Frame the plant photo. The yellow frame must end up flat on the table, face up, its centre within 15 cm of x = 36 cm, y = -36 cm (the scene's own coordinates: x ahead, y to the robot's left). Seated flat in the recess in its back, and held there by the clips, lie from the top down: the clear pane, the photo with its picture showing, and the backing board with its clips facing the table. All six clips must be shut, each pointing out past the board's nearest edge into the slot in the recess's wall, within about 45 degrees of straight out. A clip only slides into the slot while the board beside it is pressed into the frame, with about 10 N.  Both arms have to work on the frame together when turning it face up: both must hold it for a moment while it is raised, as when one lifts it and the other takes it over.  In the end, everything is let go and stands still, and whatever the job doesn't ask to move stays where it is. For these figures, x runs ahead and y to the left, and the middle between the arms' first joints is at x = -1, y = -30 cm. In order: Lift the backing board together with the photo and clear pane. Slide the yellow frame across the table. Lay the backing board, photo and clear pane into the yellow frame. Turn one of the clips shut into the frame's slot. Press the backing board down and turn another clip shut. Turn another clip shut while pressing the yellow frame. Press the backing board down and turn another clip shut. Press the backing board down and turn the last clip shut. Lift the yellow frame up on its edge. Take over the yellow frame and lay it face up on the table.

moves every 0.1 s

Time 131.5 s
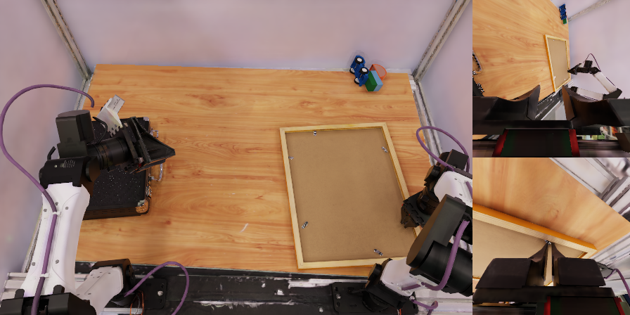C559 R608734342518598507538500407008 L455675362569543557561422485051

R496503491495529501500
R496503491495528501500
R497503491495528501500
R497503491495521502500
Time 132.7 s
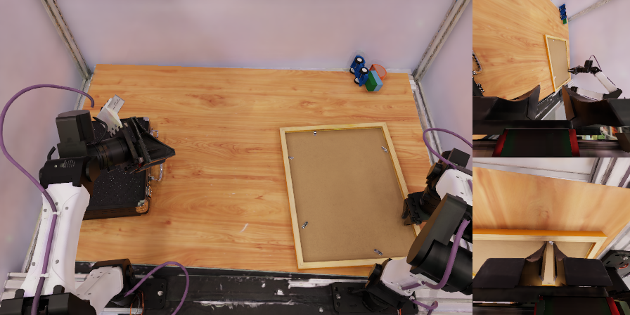C559 R609733343520598503504502400015 L455675362569543557561422485051

R498472496
R486475484504503498505
R477479474506506498505
R475485472506507498500
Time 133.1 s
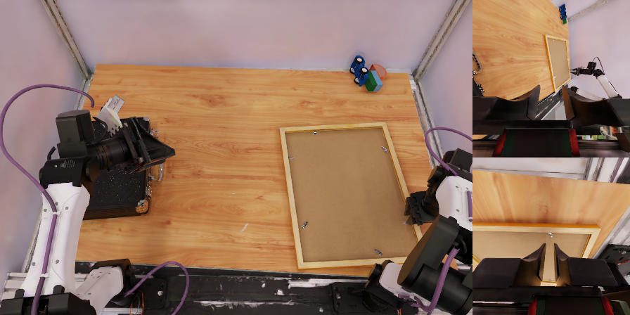C559 R607726341524597510500510400019 L455675362569543557561422485051

R468493466505507500500
R468498467504507501500
R470500468503507501500
R476499474502506501500
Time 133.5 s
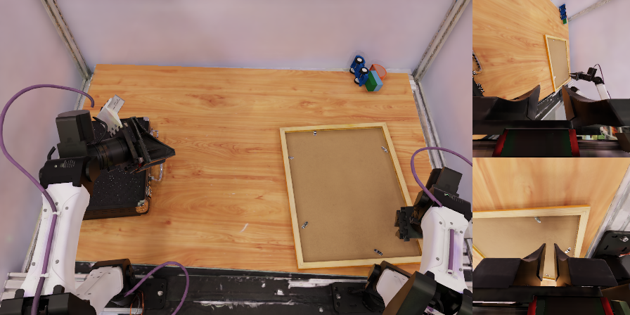C559 R598725333526595516494518402019 L455675362569543557561422485051

R481501478500505501500
R483504479499505501500
R485505479499504500500
R487504481499504499500
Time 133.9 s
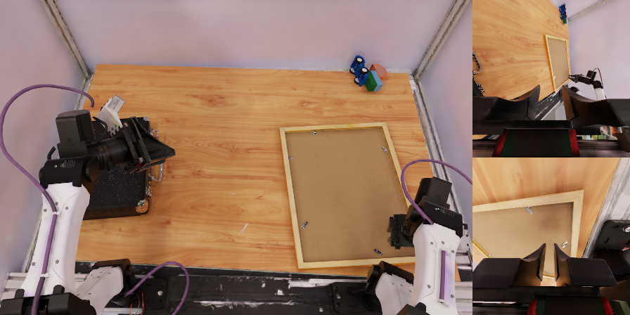C559 R594725330526595519490522403019 L455675362569543557561422485051

R490503483498503499500
R492504484498503499500
R495504485497503499500
R497506487497502499500
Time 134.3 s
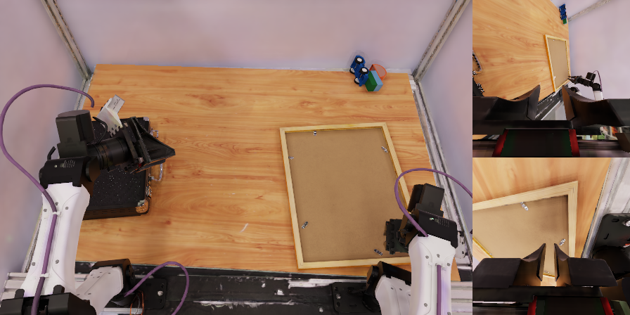C559 R591726328527594521487525404019 L455675362569543557561422485051

R498507489496501499500
R499508490496500499500
R500506492497499499500
R500503494498499498500
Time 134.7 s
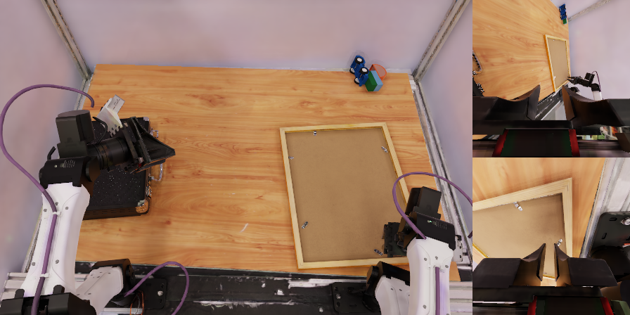C559 R590728326527594519486523404019 L455675362569543557561422485051

R501500496
R501499497
R501499497
R501499497
